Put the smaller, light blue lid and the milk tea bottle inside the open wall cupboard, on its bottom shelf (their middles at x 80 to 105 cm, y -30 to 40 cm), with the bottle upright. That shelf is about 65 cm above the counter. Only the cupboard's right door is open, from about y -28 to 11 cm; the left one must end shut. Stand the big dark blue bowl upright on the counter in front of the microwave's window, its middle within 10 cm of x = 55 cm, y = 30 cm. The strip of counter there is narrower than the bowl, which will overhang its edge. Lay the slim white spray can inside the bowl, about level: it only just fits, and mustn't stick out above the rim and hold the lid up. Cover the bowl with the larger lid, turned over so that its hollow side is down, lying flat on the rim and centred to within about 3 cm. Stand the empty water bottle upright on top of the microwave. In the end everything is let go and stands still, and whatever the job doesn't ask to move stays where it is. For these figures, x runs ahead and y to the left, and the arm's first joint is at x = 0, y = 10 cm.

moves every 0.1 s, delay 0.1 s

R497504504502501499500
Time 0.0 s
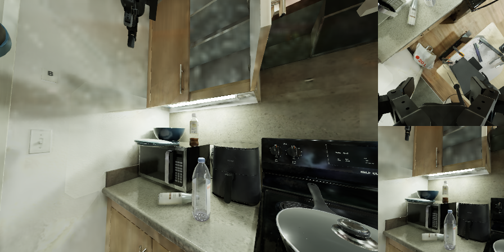C497 R450423345496600496536498407085

R495507508504502498500
R487517519508505497500
R481525528512507496500
R472537541517511493500
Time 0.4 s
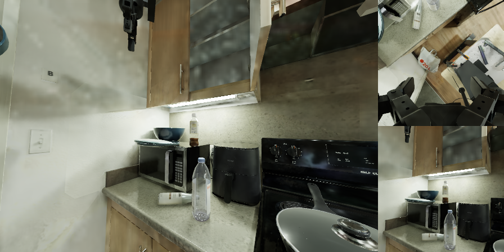C497 R447428351500600505532505405085

R467543548521513491500
R462549554523515490500
R462550554524514491500
R461551555523515491500
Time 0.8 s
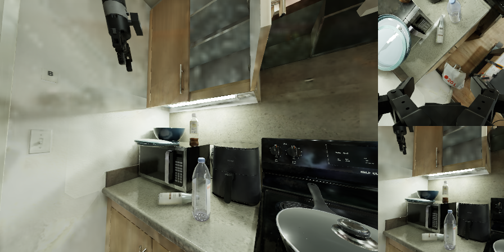C497 R435443370515594532517529406085

R462551554523515491500
R461552554523515490500
R462552553524515490500
R462553553524515490500
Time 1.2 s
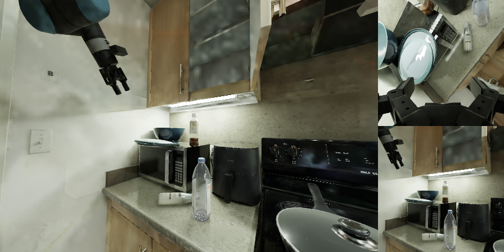C497 R422460391534577554506555417085

R463552553524515491500
R465553552524514491495
R468555552526514492495
R473558550528513493484
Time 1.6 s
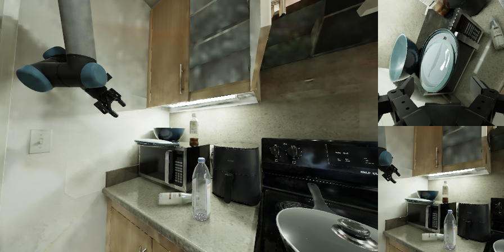C497 R409478410553553566500578438080

R477561548529512494488
R483562543530510496474
R487562541530509498484
R493556533527507499472
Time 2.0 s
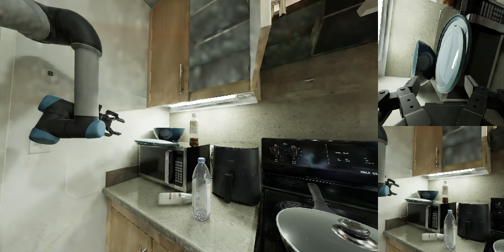C497 R403500427565522573498596472058

R496549527524506499482
R498534516516503500483
R499524511511502500495
R499510504503500500500
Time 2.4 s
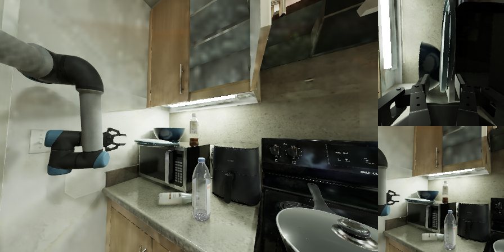C497 R402513435569505572497600496036

R499506501
R499502498
hold
hold
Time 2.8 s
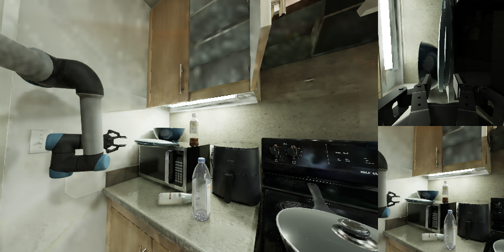C497 R402514436569504572498600497036

R503501502
R506501506
R514501514
R520501520
R521501520500500500495
R518501517500500500495
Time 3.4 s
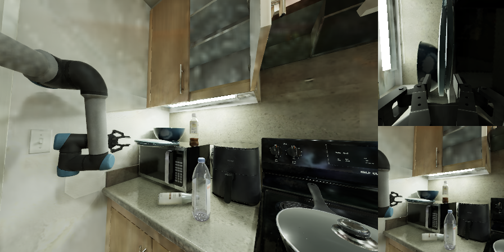C497 R407514442569504572497600497036

R513501513500501500493
R512502512
R510502509499500500495
R510502507
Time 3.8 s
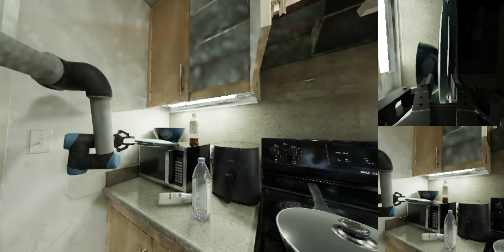C497 R411514446569504572497600498028

R506501504499500500472
R503500502500501500474
R501500501500500500475
R501501500500500500487
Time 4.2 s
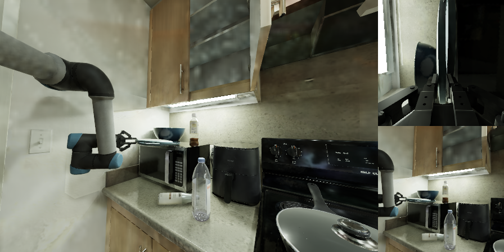C497 R413514447569504572497600497013

R498501498500500500487
R496500495500500500487
R492500491
R489499488
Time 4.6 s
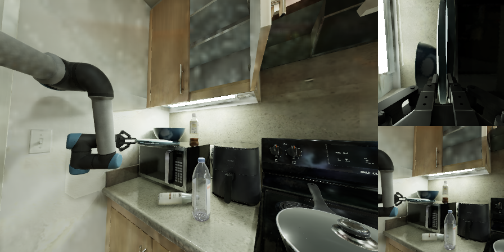C497 R412514446569504572497600498013

R489499489
R490498491
R495498495500500500517
R497498498500500500517
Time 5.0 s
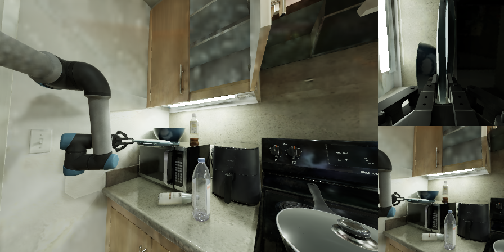C497 R408514442569504572497600498013

R499499500500500500517
R499499500500500500509
hold
hold
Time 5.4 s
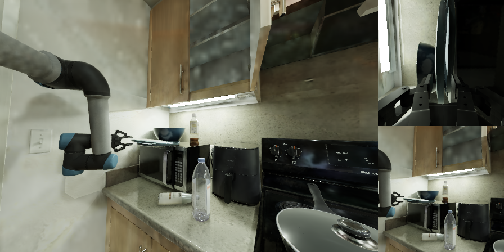C497 R408514442569504572497600498030

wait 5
R502500502
R505500505
R509501509
R512501512
R511502511
R509502508
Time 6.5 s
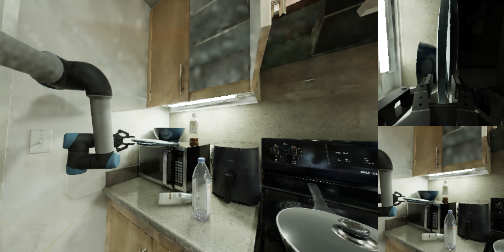C497 R411513446569504572497600498030

R506503504499500500470
R504503502499500500470
R502503500499500499471
R502502500500500499486
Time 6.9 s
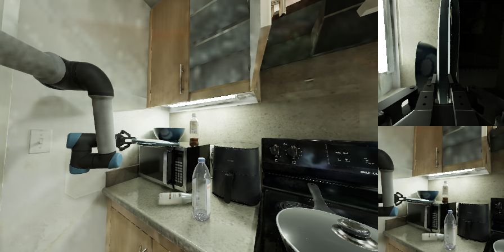C497 R412513447569504572497600497013

R502498500500500500487
R502495500500500500488
R501485499499501500488
R501477499499501500489
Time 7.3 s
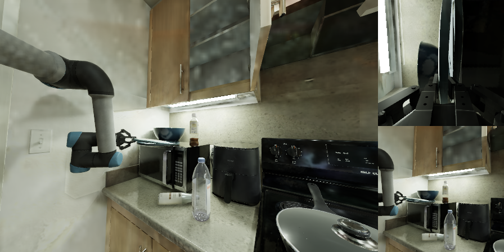C497 R412511447569503572498600498010

R497469495499500500490
R493466492500500500492
R489466489500500500492
R489467488500500500492
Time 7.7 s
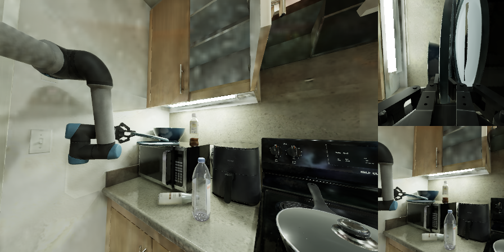C497 R410499445569504572498600497008

R491476491
R494483494
R498493498
R499497498
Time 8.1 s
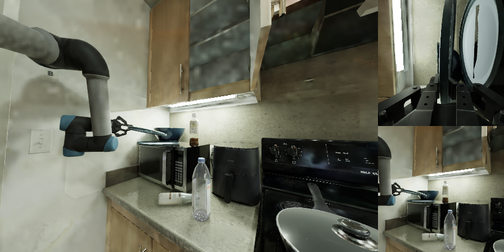C497 R408492442569504572498600497008

hold
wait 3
R502497497
R503493494
R507484485
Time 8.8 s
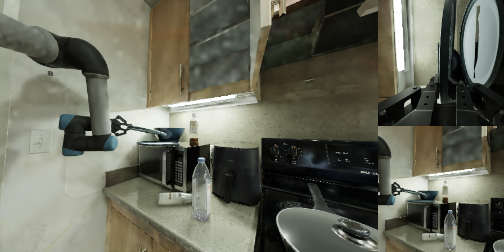C497 R408491441569504572498600497008

R509477478
R515466466
R518459460
R524452454
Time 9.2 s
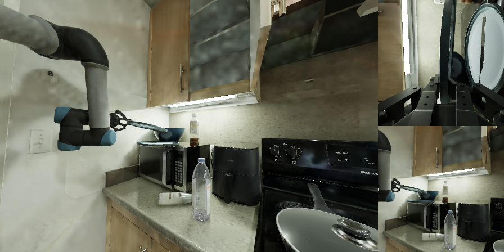C497 R412481430569504572498600497008

R528449454501499500492
R534449454501498500492
R537449456501497500492
R542451459500496500492
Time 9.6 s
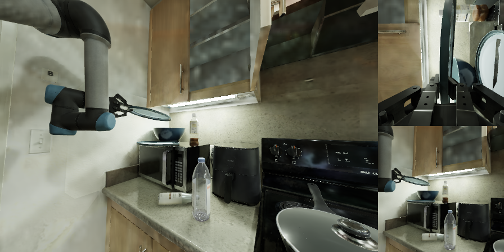C497 R423463414567503574498600498008

R545452461500495499492
R550455465500494499492
R552456466501494499492
R555457469501494500492
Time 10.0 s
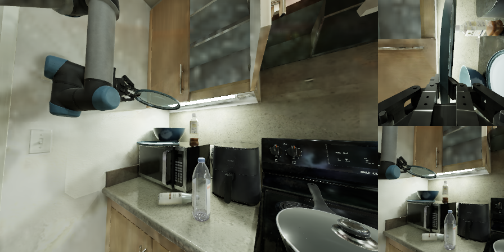C497 R440446400562503579498600498008

R556458470501494500492
R558459472501493499492
R558460472501493499492
R559460473500493499492
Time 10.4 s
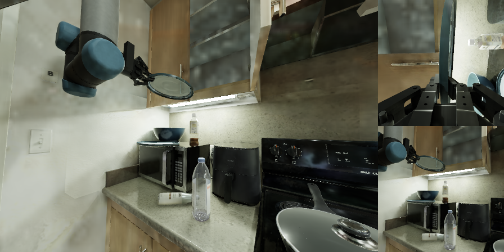C497 R460431390555501584499600499008

R559460474500493500492
R563461483500493499492
R565463491501493499492
R566469511501495499492
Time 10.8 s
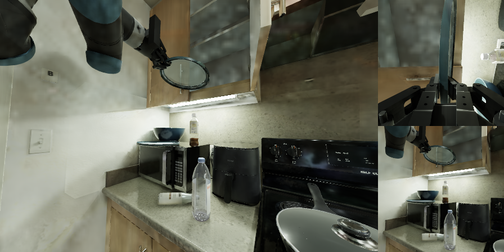C497 R482417384547501588500600499008

R566474523501496500492
R560484542
R555490550500498500492
R548498560
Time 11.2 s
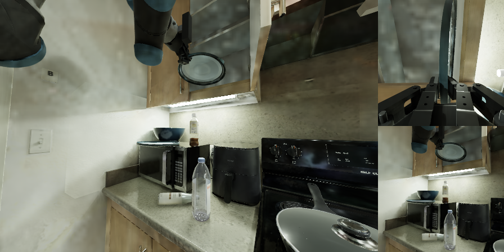C497 R504410396544500590500600500008

R546500562
R540502563
R537503563
R525506560
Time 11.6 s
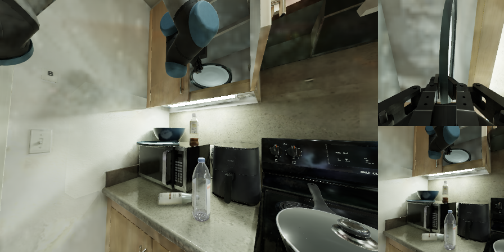C497 R519409418543500590500600500008

R516508557
R503510554
R499511554
R496512546
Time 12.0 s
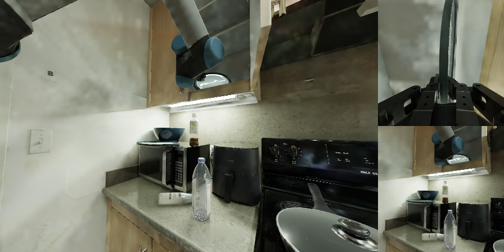C497 R522412438543500590500600500008

R498513538
R500513523
R502513514
R502508505499500500519
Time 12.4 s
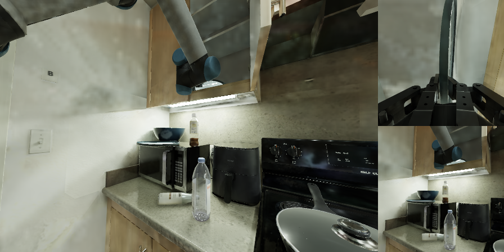C497 R521416447543500590500600500008

R502503503499500501519
R501502502495500503521
R501503502491500505511
R501504502484500507505
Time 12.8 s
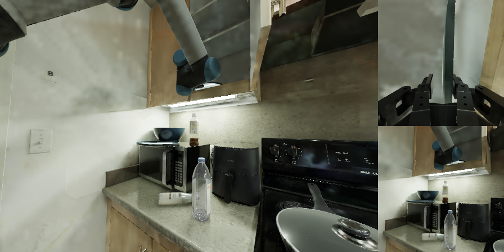C497 R522417448543506590497600495029

R501505502480500509500
R500506502477500511506
R500506502476500511500
R500505502478500510506
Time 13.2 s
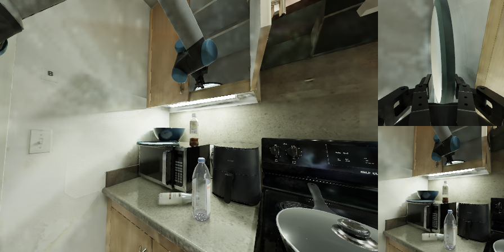C497 R522420449540536584484593468035

R501503502480500509500
R498501497488500506500
R496499492493499503500
R493498487
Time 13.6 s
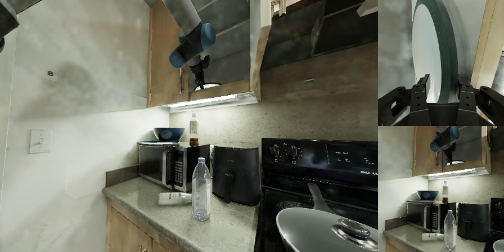C497 R521421448536554576476584452038

R493499485
R493499485
R495500486
R498499492
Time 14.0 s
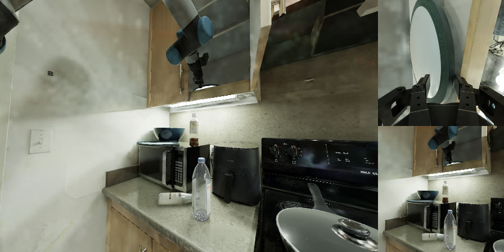C497 R519420443536554576477584451038

R500500496
hold
hold
R499501495500499499500
R496502490499498497500
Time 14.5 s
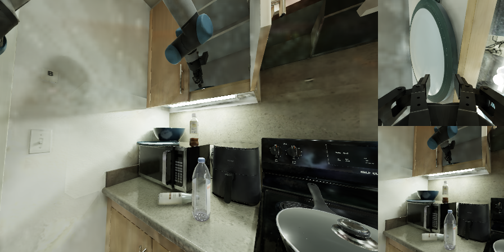C497 R518420442536554576477584451038

R489504476499495493507
R484505466498492490507
R477513452497487483516
R472519447496485478510
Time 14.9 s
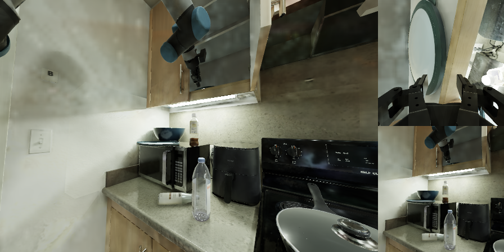C497 R513423431535552578491585447046

R471538454493483469518
R473551466490483464510
R481568489488485461515
R485574503487488461507
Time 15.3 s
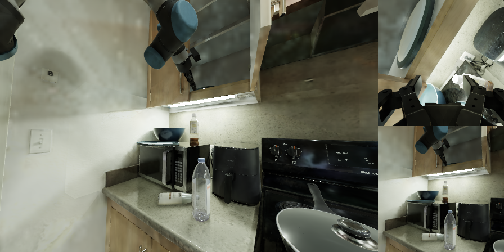C497 R503438417539545581538572442064

R489579517487490462512
R489579518487491462506
R491577520488491464510
R491574519488491465505
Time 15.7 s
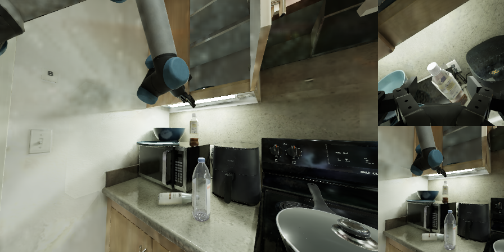C497 R500466423549535580571536440076

R492563517490493470508
R493552514492494475500
R495535510495496484500
R497524506496497490500
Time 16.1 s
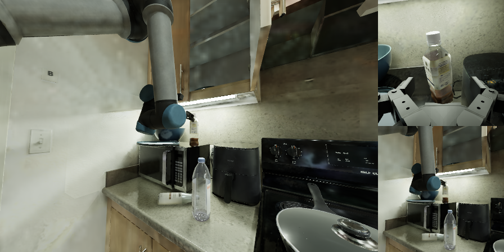C497 R498485429553527581583504444084

R498512503498499496500
R499507502
R499503501
R499502501
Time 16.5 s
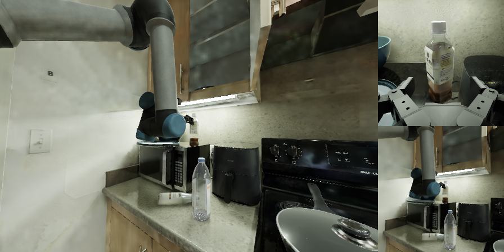C497 R497487429553526581583500445084

R499502501
R499502500
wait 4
R500501503500502500500
R500501506500505500500
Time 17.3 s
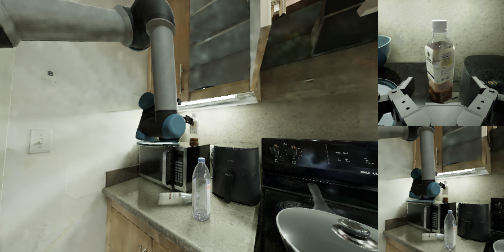C497 R497488429553526580583500445084

R500503514500511500500
R500504519500516500500
R506507525500514500500
R513508527500511500500
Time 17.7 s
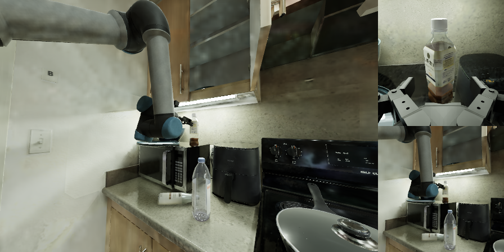C497 R498489435566526571573500432084

R520509527500505500500
R522509525
R523509522
R524509522
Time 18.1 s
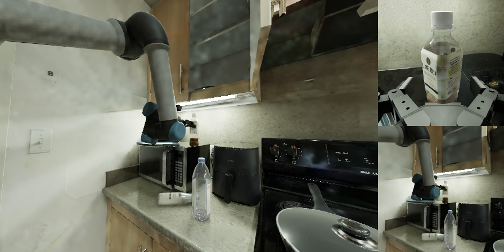C497 R505492445569526568570500429084

R519506517
R514505512
R507502505500500500460
R504501502500500500460
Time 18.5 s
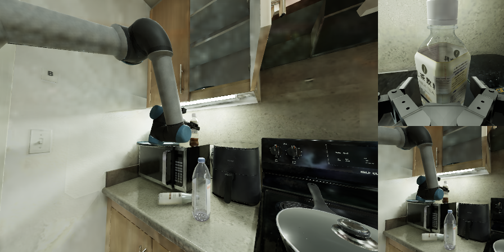C497 R510494450569526568570500429083

R502500500500500500460
R502500500500500500460
R502500500500500500460
R502500499500500500460
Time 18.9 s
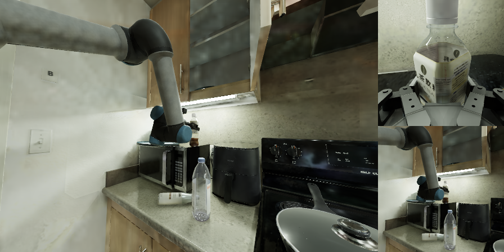C497 R510494450569526568570500429063

R501500499500500500460
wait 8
R499497499
R498493498
R495485495
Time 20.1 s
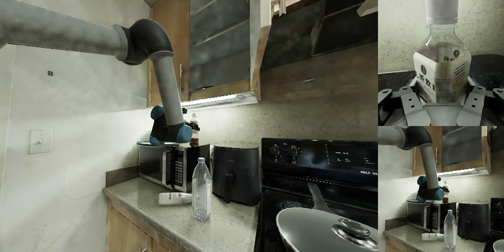C497 R510494449568526568571500429063

R493478494
R493479494
R495483497
R497490499
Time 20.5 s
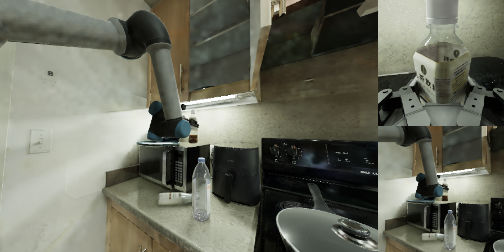C497 R508489447569527568570499429063

R498493501
R498496502
R499496502
R499496502
R499496502
R499496501
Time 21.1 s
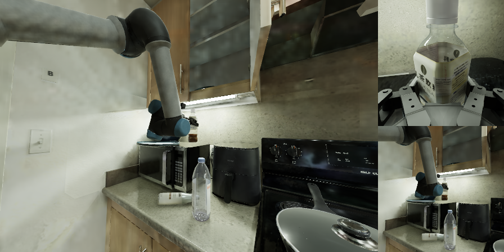C497 R508488447569527568570499429063

R499497501
R500498501
hold
hold
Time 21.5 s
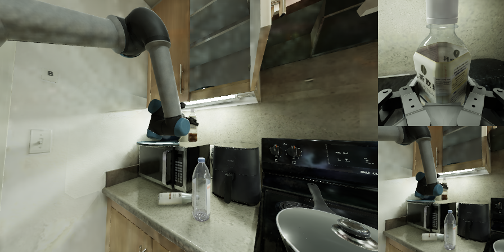C497 R508487447569526568570500429063

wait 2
R498498494
R496496489
R490491474
R486487464
R484478450
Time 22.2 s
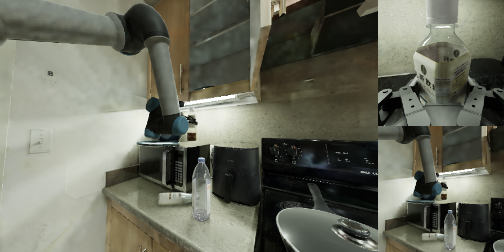C497 R504484440568526568571500429063

R485470446
R494455447500502500490
R502445453500503500490
R517432466500504500490
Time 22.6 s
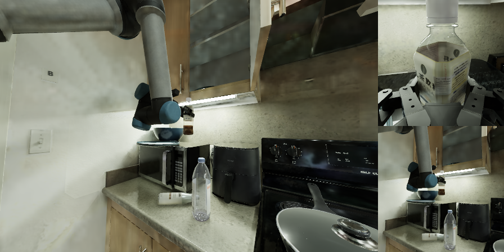C497 R501470422570526567569500428063

R524428475500504500490
R531423483500505500490
R531424485500505500490
R532424486500505500490
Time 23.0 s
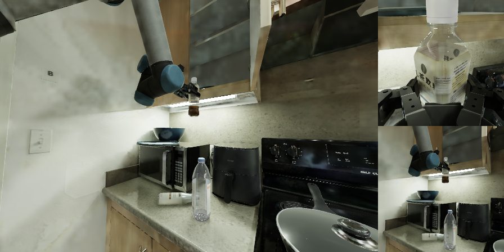C497 R511443414573526563565500424063

R532424486500505500490
R533424486500505500490
R534424487500505500490
R541429494500504499490
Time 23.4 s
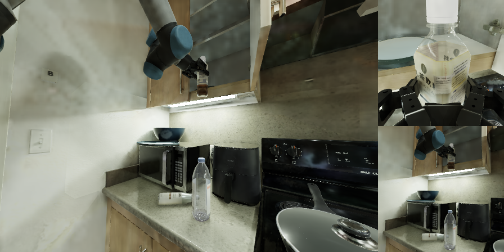C497 R522416410577526558560501420063

R547433500500504499490
R553450511500503500490
R555462517500503500490
R557481527
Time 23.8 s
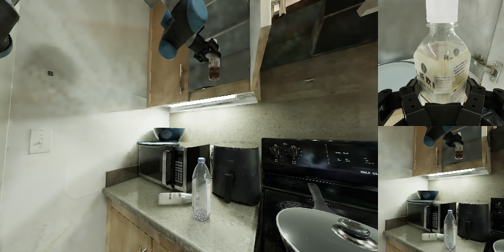C497 R540396413579526555557501418063

R558491531
R558502534
R557506535
R549509531
